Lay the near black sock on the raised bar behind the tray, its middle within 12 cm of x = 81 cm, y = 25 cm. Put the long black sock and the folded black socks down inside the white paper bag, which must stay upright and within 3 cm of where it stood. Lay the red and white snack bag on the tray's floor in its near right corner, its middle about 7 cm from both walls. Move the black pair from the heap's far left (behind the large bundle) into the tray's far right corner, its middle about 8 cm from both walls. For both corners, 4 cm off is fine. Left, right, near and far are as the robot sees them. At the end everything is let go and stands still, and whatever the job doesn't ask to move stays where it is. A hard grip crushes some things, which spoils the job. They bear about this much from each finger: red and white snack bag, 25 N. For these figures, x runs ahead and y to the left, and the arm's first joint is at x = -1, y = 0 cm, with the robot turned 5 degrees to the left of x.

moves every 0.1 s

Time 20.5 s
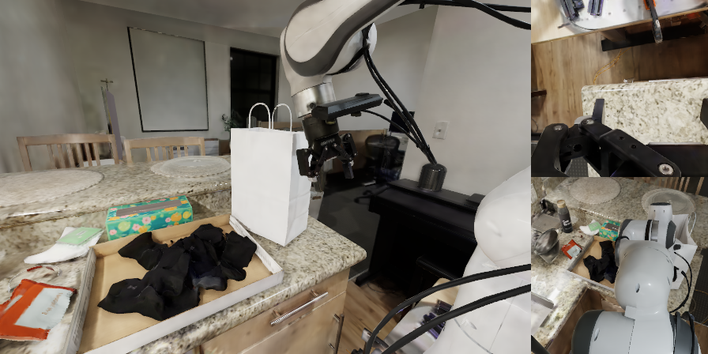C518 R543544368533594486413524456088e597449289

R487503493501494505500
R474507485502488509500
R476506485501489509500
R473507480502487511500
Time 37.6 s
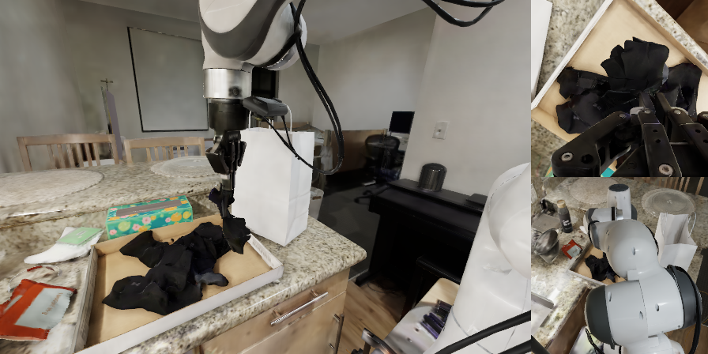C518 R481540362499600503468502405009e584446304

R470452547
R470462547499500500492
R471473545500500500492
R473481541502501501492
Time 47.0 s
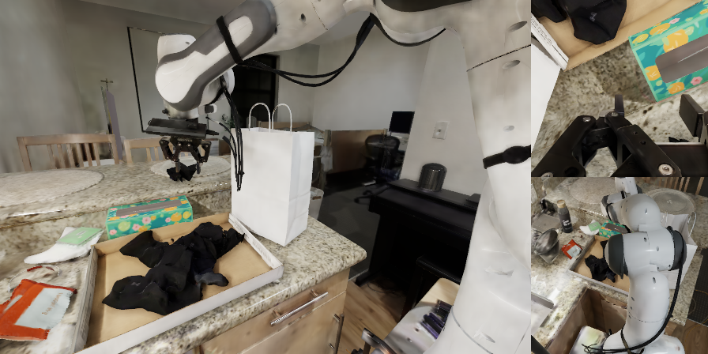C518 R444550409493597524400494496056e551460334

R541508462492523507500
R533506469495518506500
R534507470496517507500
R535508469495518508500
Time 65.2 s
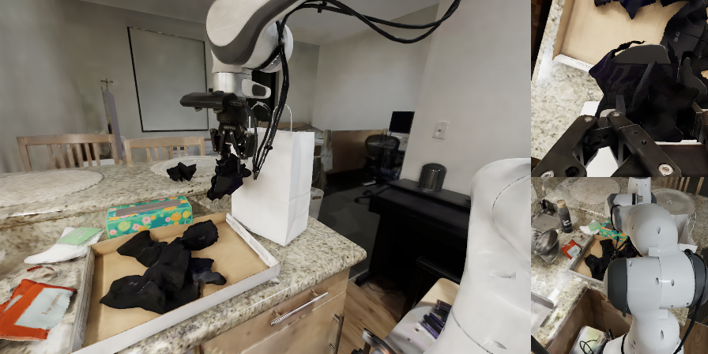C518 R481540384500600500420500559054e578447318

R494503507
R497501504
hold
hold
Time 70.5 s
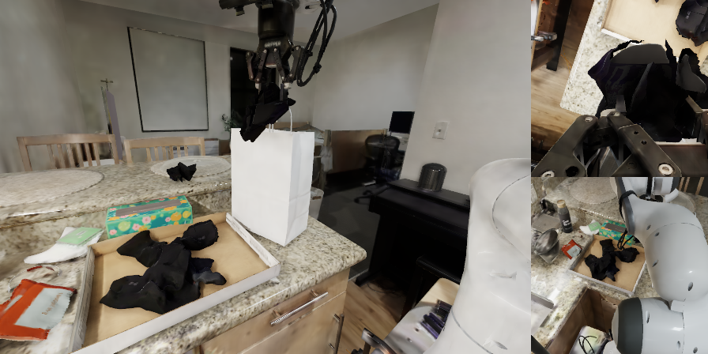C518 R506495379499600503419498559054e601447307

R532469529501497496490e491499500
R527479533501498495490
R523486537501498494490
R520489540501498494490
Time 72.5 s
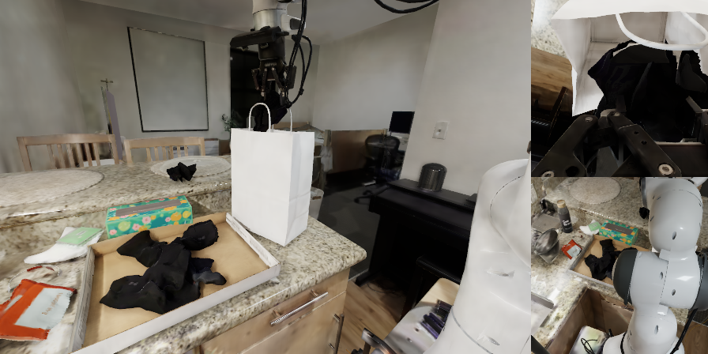C518 R508500422512598515421500561053e579448322

R500551502496497502490
R501540500496498502490
R500540499495498504490
R499541498493498506490
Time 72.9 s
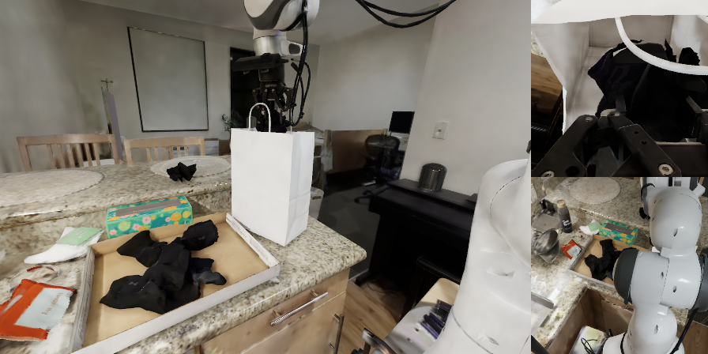C518 R509513423511598513421501561053e579448322

R499537498493498506490
R500540499492497506490
R499543500492497507490
R498539501493497506490
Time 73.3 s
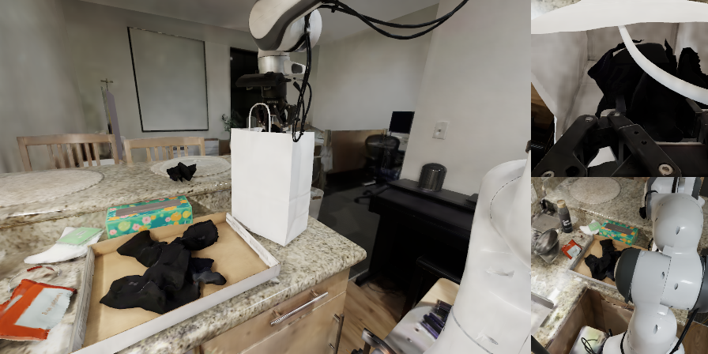C518 R510524423507599508421500561053e579448323

R497543501493497505490
R496545501494497505490
R495547501494498505490
R496535501495498504490
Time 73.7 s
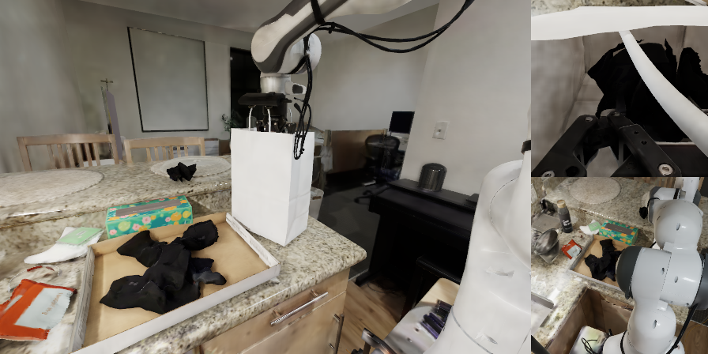C518 R510537423504600504421501561053e578448325

R497531501496498504490
R496526501496497504490
R496525501497497503490
R497523501497498503490
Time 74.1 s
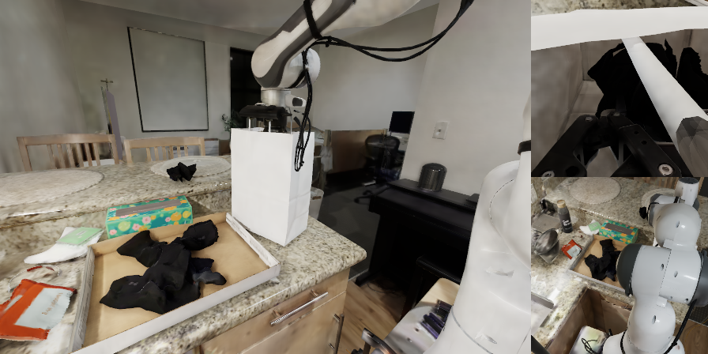C518 R510545423503600503421501561053e576449326

R496517501497498503490
R496515501497498503490
R497513502497498503490
R497512502498498502490
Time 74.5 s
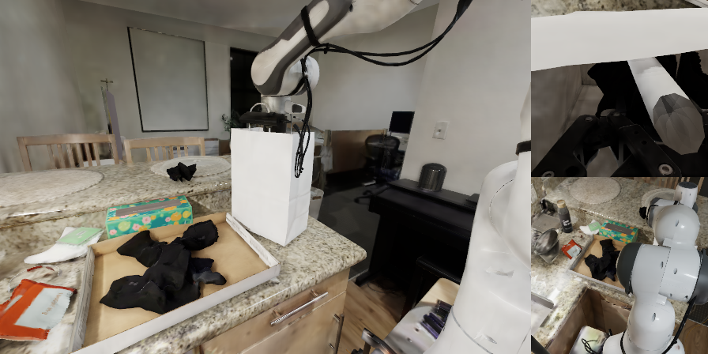C518 R510549423503600502421501561053e575449327

R497513502498498502490
R497513502498498502490
R497513502498498502490
R496510502498498502490
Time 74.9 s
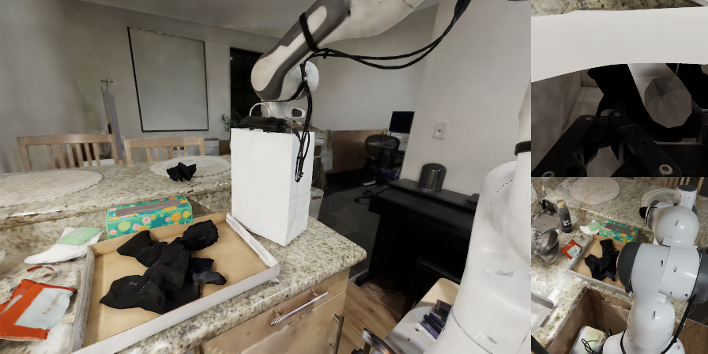C518 R510552423503600502421501561053e574449327

R496507502498498503525
R496505502498498503525
R497503502498498503525
R497503502498498502518
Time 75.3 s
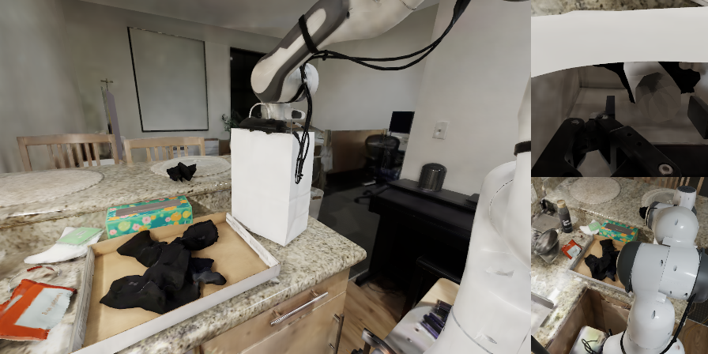C518 R509553423502600502421500561074e574450328

R497503502497498502509
R498503502498498502500
R498502503
R498500503
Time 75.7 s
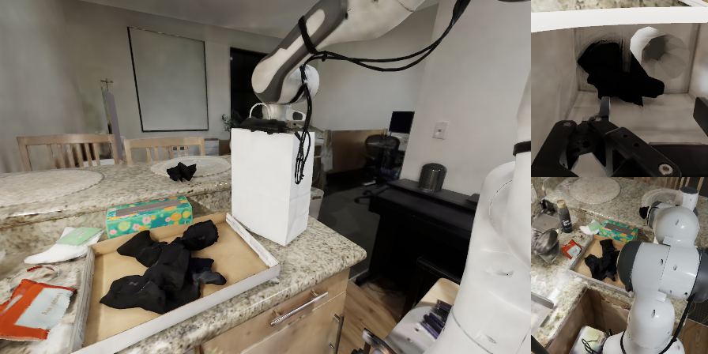C518 R509554423500600500419500559078e574450328

R498499502
R499499502
hold
hold
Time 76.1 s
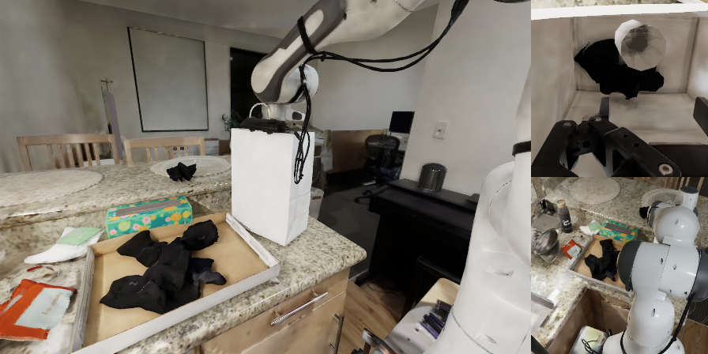C518 R509554423500600500419500559078e573450328

hold
hold
hold
hold
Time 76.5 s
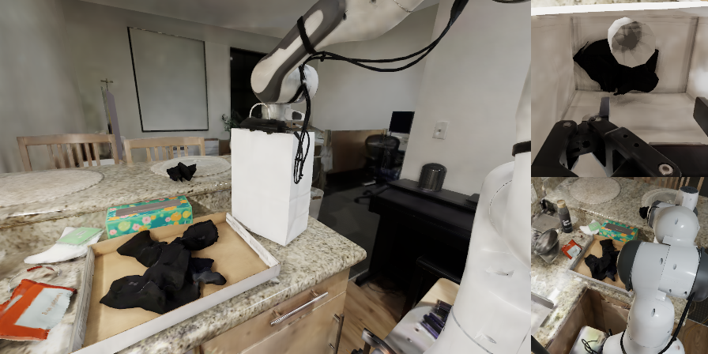C518 R509554424500600501419500559078e573450329

hold
hold
R500477499
R499454499
R499433498
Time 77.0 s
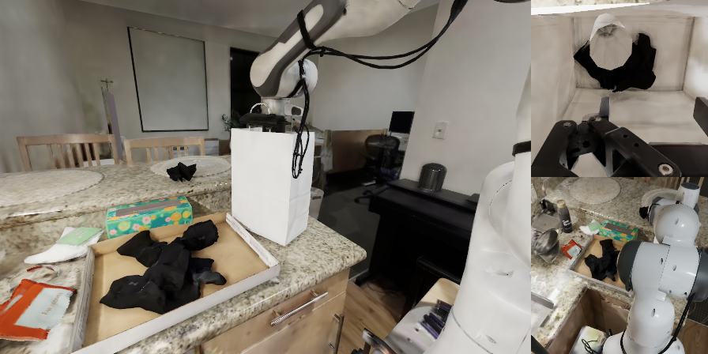C518 R508550424500600500419500559078e573450328

R500421496
R502418495
R502419495
R502422496
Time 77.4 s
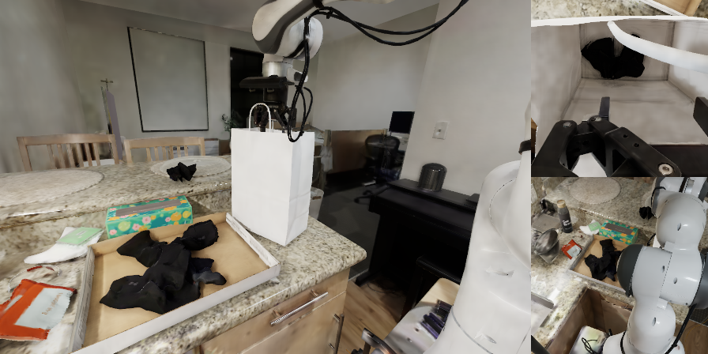C518 R507527424498600499419499559078e577448326

R501424497501501497500
R499428495501501497500
R497431494501501497500
R490445485501503497486
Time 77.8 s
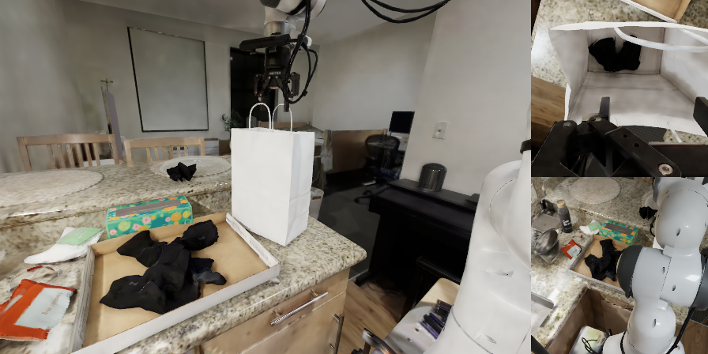C518 R507501422498600499418499558077e578448325

R483458477501505497486
R477478468501507496489
R474493463501508496500
R476501461501509497500
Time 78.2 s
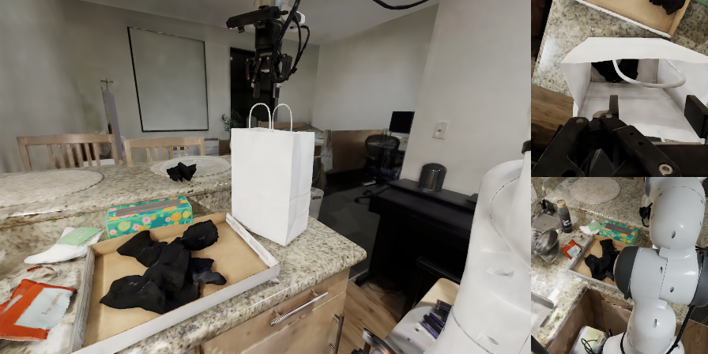C518 R499494413498600498420499560064e577448324

R480504460502509497500
R484505458502509497500
R486506456502509497500
R493505467503507498500
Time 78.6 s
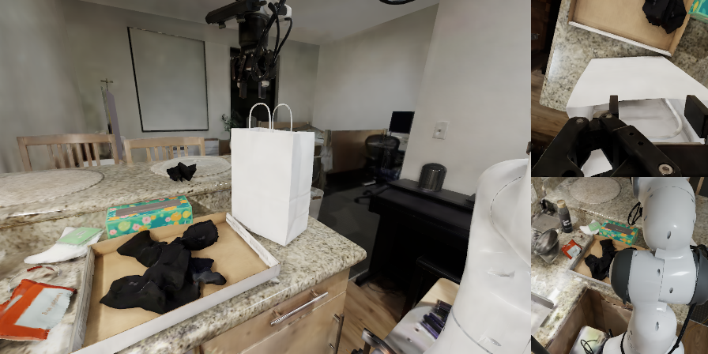C518 R491495401499600497424501565064e576448322

R493506467503507498500
R491508466504508498500
R486510463504508499500
R481516464505508499500
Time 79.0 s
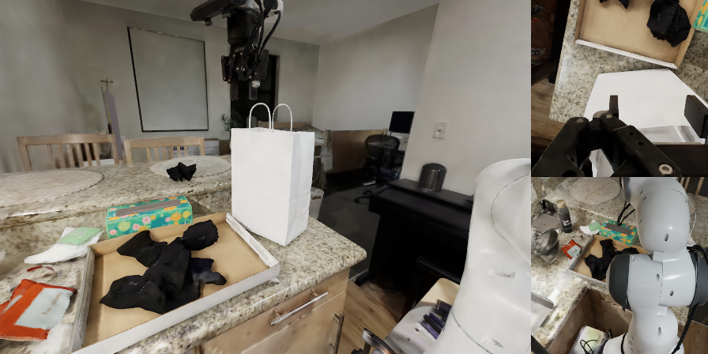C518 R485497391500600496427502568064e577447319

R478522467506509498500
R482523474506509498500
R482530483506509498500
R482535491507509498500
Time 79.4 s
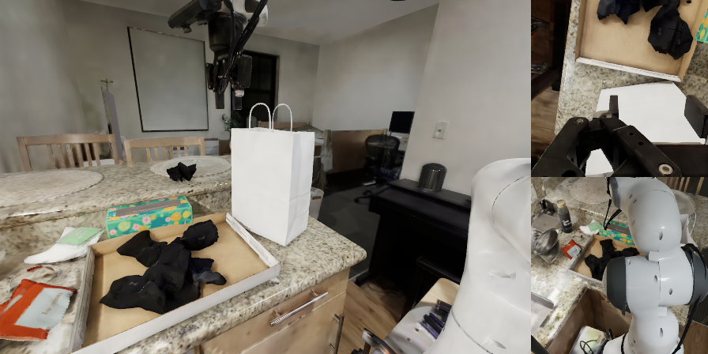C518 R478504382501600498431502572064e576447318

R481539496508509497500
R479542498508508497500
R477544499508508497500
R476544500508508497500
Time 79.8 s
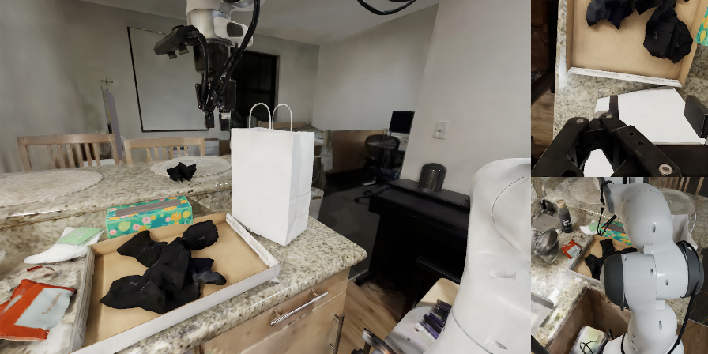C518 R471516381504600502435501576064e572448319

R483531501507507498500
R483531501507506498500
R481532501507507498500
R478537500508507498500
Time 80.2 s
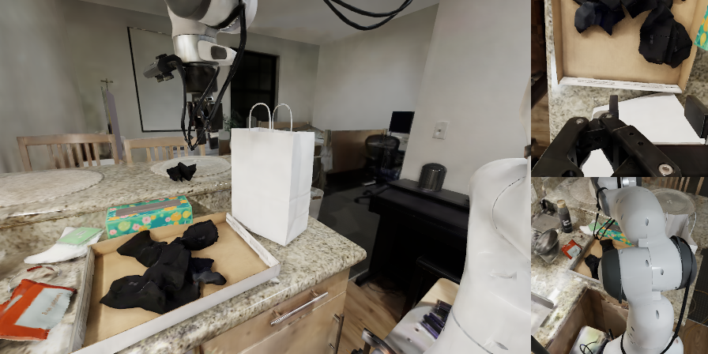C518 R466526381506600504439500579064e567450321

R483529500507506498500
R482531500507506498500
R480532500508506498500
R476536500508507498500
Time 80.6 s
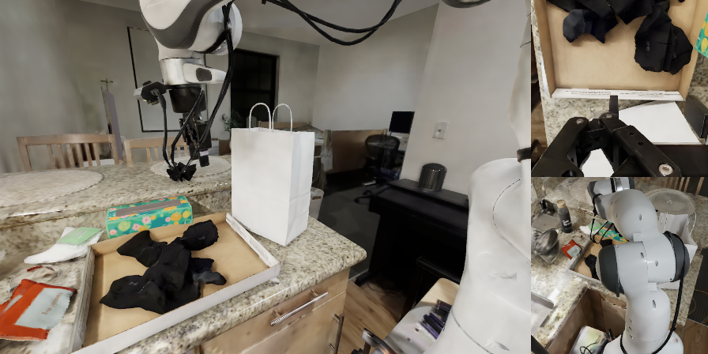C518 R460536381509599507443499582064e561452322

R481528500507506499500
R479529500507506499500
R476529502508506498500
R474531502508506498500
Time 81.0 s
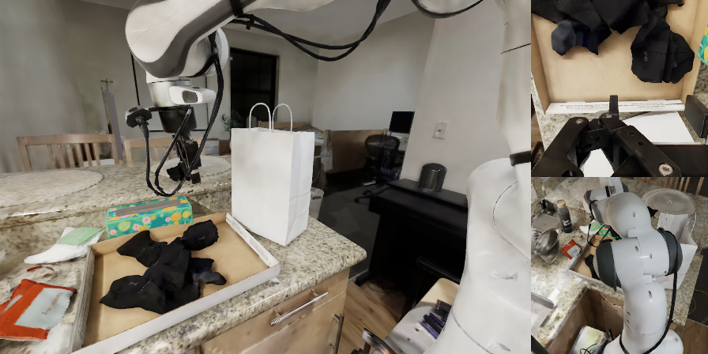C518 R455546380512599510447498584064e555455324

R476526501507505499500
R478524502507505499500
R480519503507505499500
R482516502507504500500
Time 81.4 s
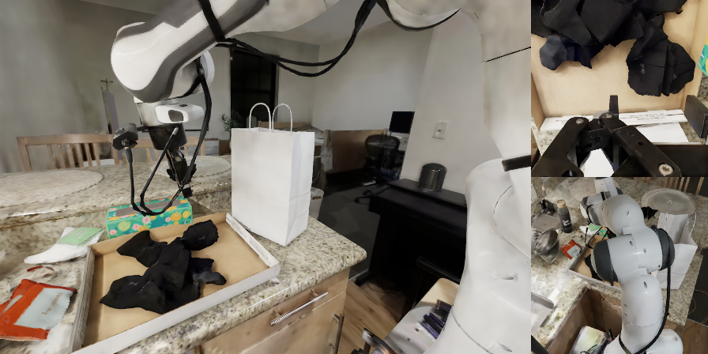C518 R451555380514598512450497586064e548459326

R483513502506504500500e487509506
R485511501506503500500e490508506
R487508502505503501500
R489507503505503501500
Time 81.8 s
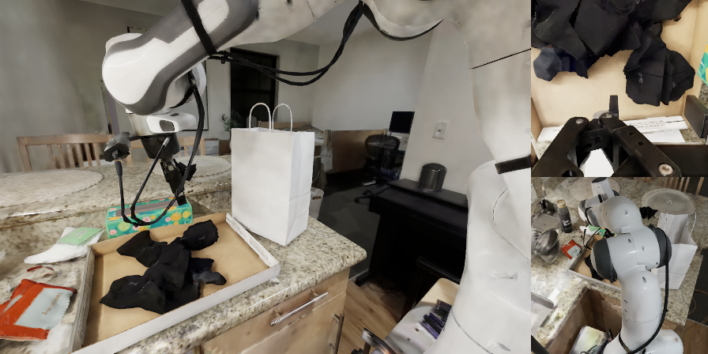C518 R448559379516598513451496587064e545461327

R490506504505503501500
R489506503505502501500
R489506502505502501500
R490504502504502501500
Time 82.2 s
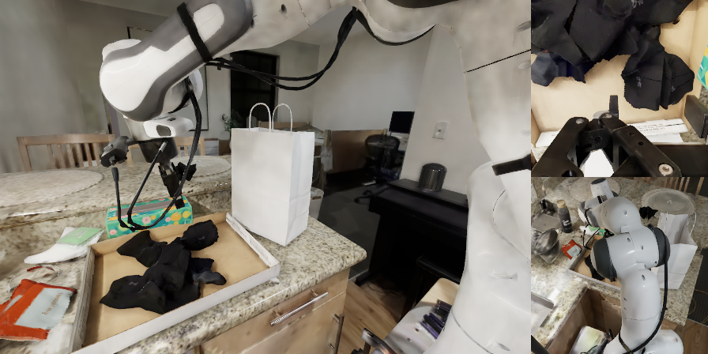C518 R446561379516598514452496588064e543463328

R492502502504502501500
R493500502504502501500
R495498502504501501500
R495498502504501501500
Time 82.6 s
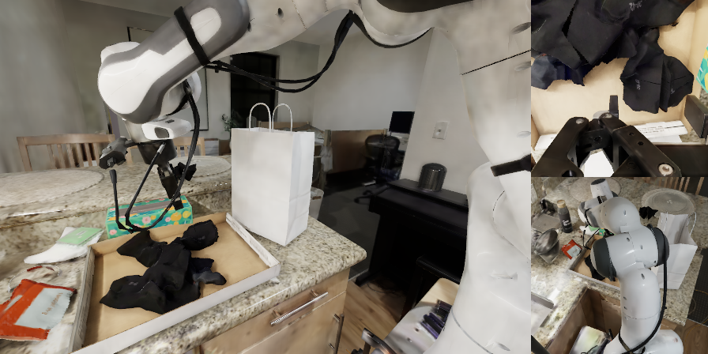C518 R445562380516598514453495588064e542463328

R496498501504501501500
R496498501503501501500
R497499500
hold
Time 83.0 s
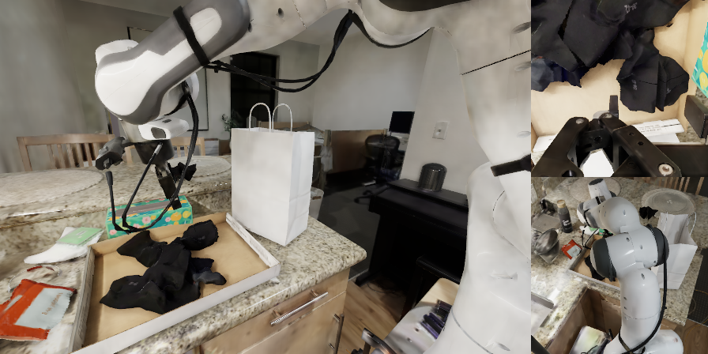C518 R444561380516597517453493588064e542463328

hold
hold
hold
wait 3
R505503502501492500482
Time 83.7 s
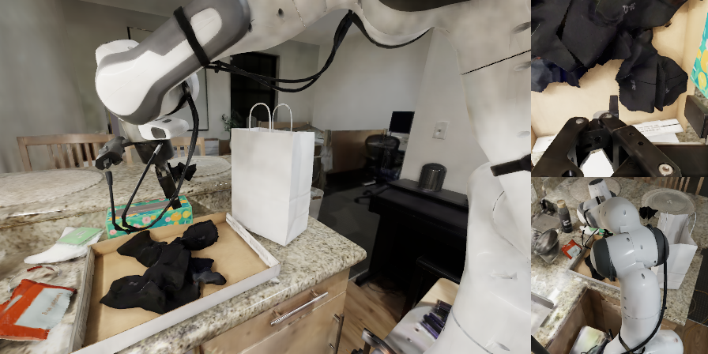C518 R444561380515597517453492588063e542463328

R509506504503483500482
R515509505503476500485
R521508504503472499495
R526505502503471499500
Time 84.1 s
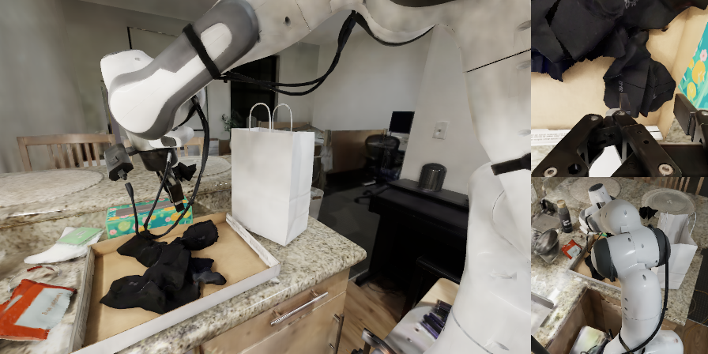C518 R444565383511597524436488576046e544462328

R528503502503470500500
R528502501503470500500
R529502501503469499500
R530503500504469499500
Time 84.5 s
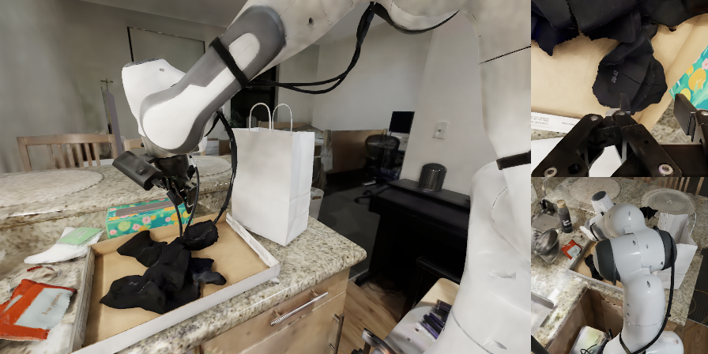C518 R448567385502596529417485554046e550458327

R529503500504469499500
R529504500504470499500
R529504501504470499500
R528503502504470499500
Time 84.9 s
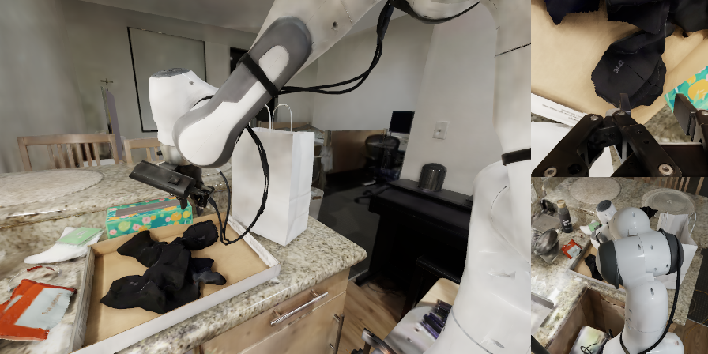C518 R453570386493594533405483527046e555455326

R528503502504470499500
R528503502504470499500
R528503503504470499500
R527502503504472499500
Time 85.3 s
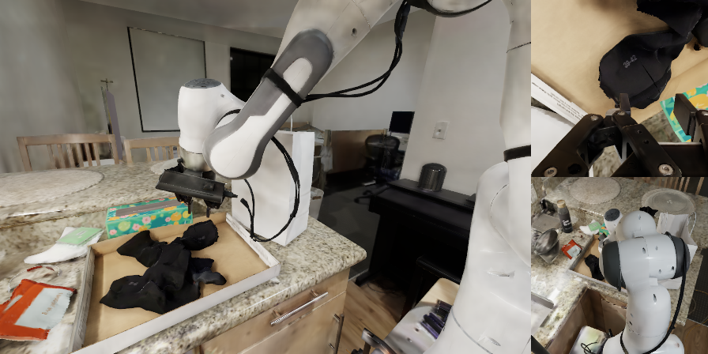C518 R457573388483593532402483498046e560453326

R525501503504475499500
R523500502504479499500
R519498500503485499500
R517498500503487499500
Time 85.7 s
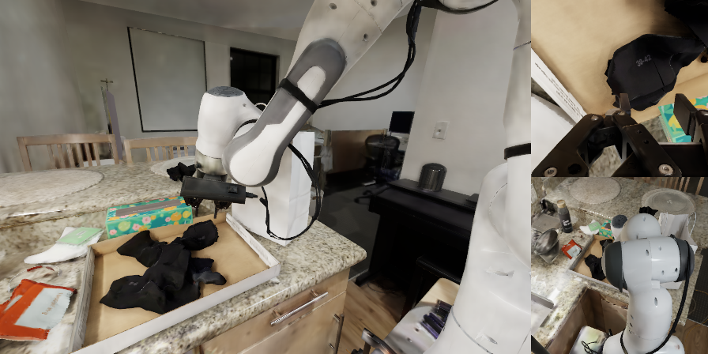C518 R461574389477592531404483478046e562452326

R517498501503486499500
R517499502503485500500
R518499503502485500500
R516498502501490500500
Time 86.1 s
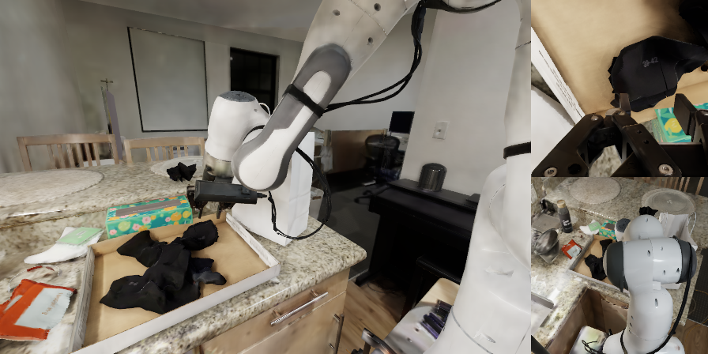C518 R463576390472591530408484465046e563452326

R513496500501494499500
R510495498500497499500
R509494497
R509495498
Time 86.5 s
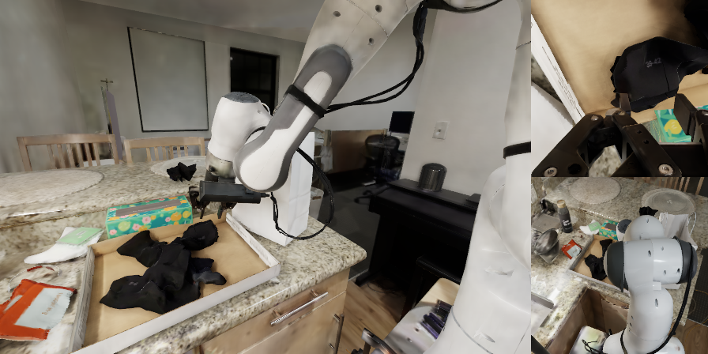C518 R463576390472591530409484462046e564452326

R510495498
R509496499
R507497499
R504498499
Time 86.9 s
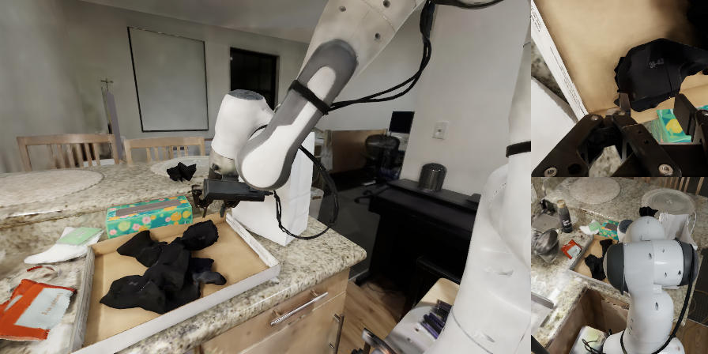C518 R465574389471591529409484461046e565451325

R502499500
hold
hold
hold
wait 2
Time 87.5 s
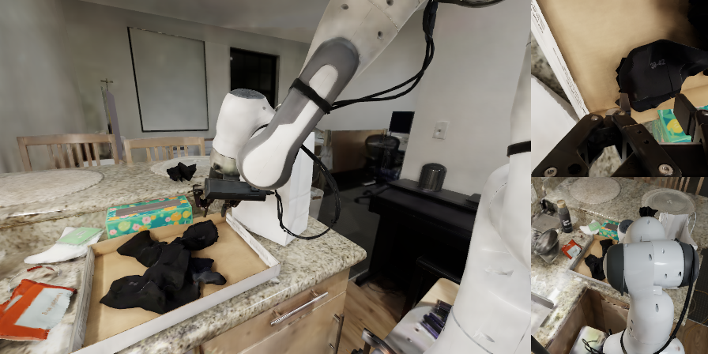C518 R466574389472591529409484461046e566451325

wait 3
R498500501
R498511508503499504500
R498521514505497508500
R498532518506496511500
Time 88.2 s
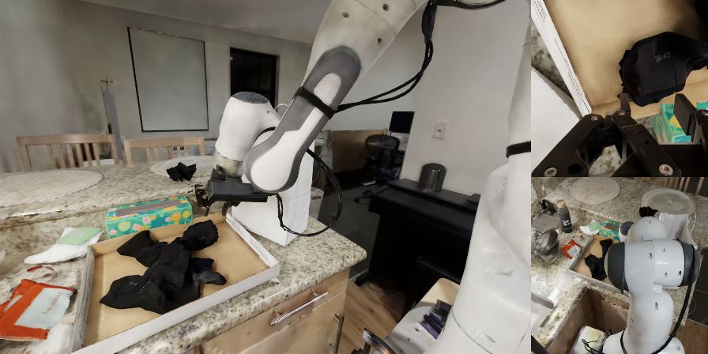C518 R466575393468589533410483459046e564452326

R497538514504497512500
R496534506502497510500
R489531502501497509500
R483529501502496509500
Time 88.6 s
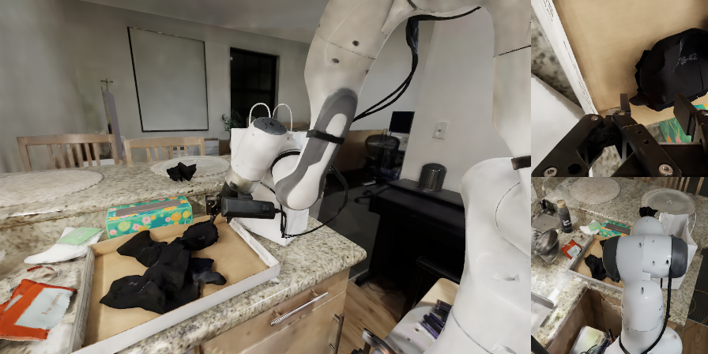C518 R468584397459584535413476456046e554457329

R480528499501496507500
R479527498501497504500
R479524498500498503500
R479521498
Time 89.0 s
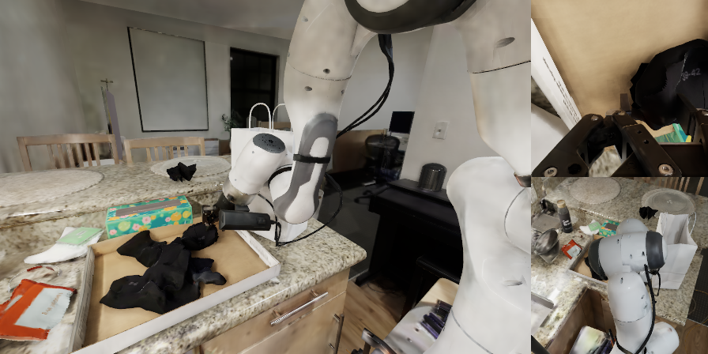C518 R464591397456582535415474454046e542463325

R484518496
R489517494e482514499
R494516492499500501460e487511499
R497514491499499501460
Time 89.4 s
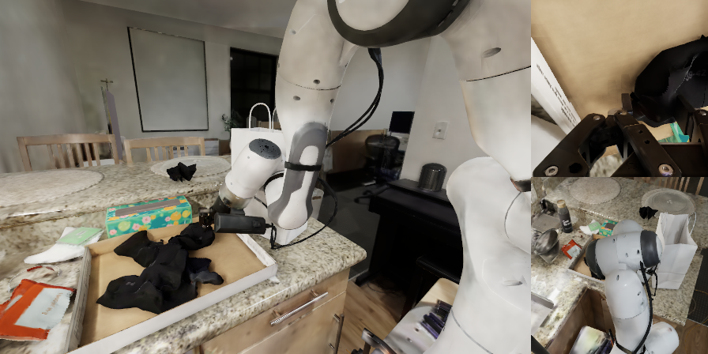C518 R461592398454581536415473455038e538466325

R500512491499498500460
R506512493499498499467
R508513493499498499477
R507512492498498499485
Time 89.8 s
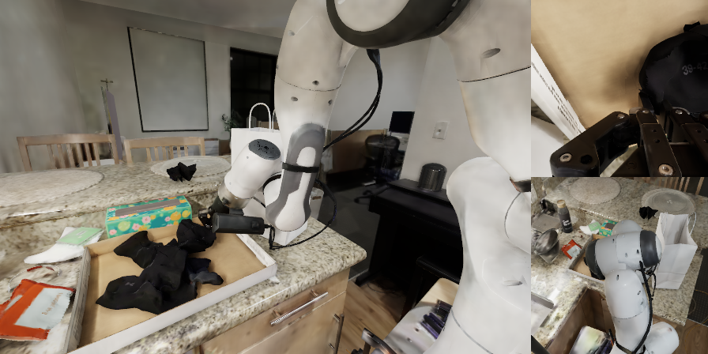C518 R460592399454581537415472455010e538466325

R507511491498498499490
R506511490498497499491
R504502488498497499491
R503494486498497499491
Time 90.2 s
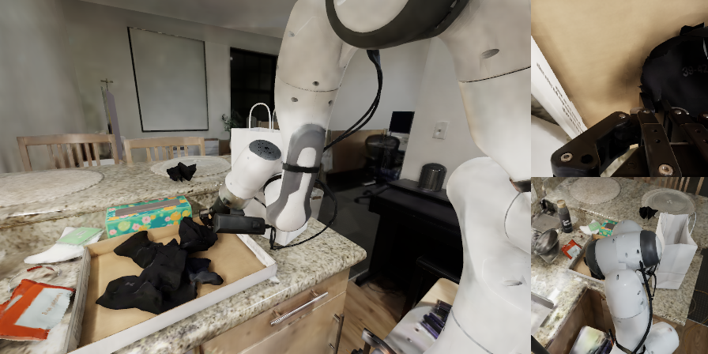C518 R461592399454581537415473455009e539466326

R502485484497498497492
R501476483496499494492
R500472484495501493492
R500465490497502494492e556471516
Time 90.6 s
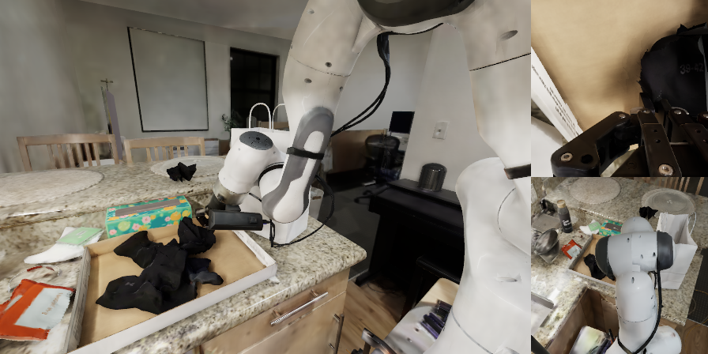C518 R460590395460585534413477457009e547461329

R500459493497504492492e551474505
R502470492498502493492
R502483489498500495492
R504495491
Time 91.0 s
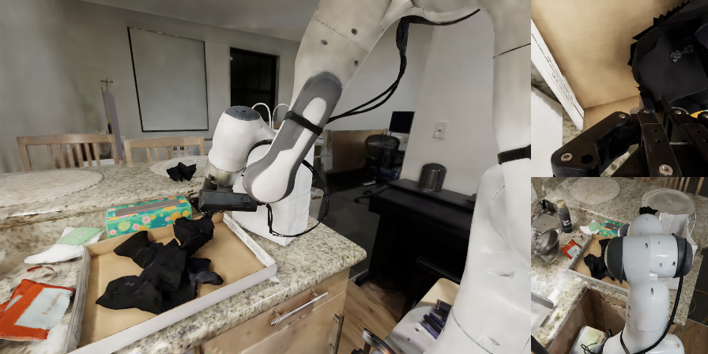C518 R459580395467588534410481460009e557455331

R505503494
R505504495
R505504495
R503502495
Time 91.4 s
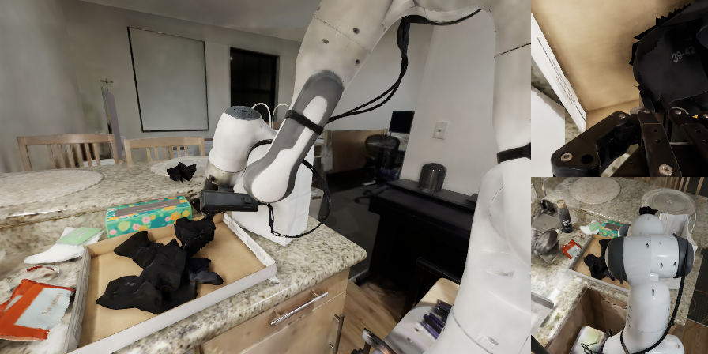C518 R460581394468589533410482460009e558455331

R501500496
R500499498
R500498499
R500498500
